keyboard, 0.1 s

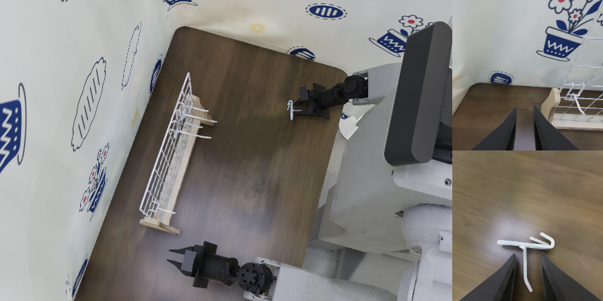R 222 1417 505, -71 70 -4, -6 0 100, 30. L -128 1152 42, -90 37 24, 25 -2 97, 19. Camera 1431, 0 97 25, 100 0 0

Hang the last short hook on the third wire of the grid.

R> x30
